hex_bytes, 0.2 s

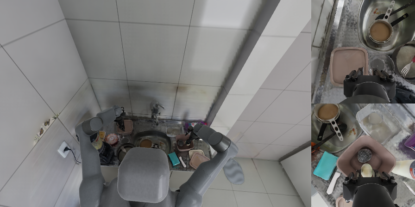R 335 1175 609, -13 99 12, 67 0 75, 38. L -283 1134 724, 13 99 3, 16 0 -99, 30. Camera 1400, 2 72 69, 100 -3 0

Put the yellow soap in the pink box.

7D87FD895800800800B60800800800800800800AA4
